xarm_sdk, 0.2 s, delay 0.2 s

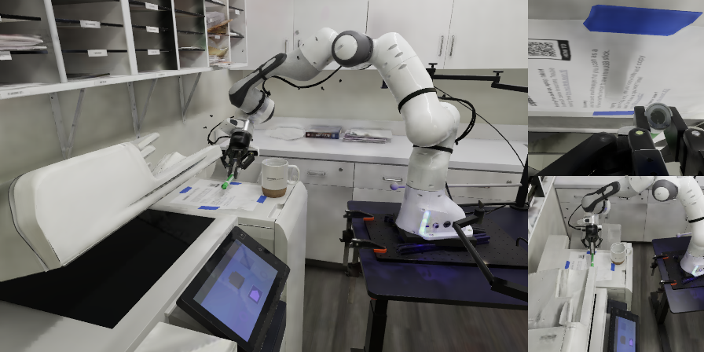R 621 -80 35, 7 79 -62, -100 9 1, 18. Camera 390 1055 454, 10 -93 -35, -99 -10 -1
arm.set_servo_cartesian([620.8, -80.1, 35.1, 179.0, 52.0, -96.2])
arm.set_gripper_position(173)

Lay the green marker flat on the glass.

arm.set_servo_cartesian([621.9, -81.1, 33.9, 179.4, 52.1, -96.5])
arm.set_gripper_position(0)
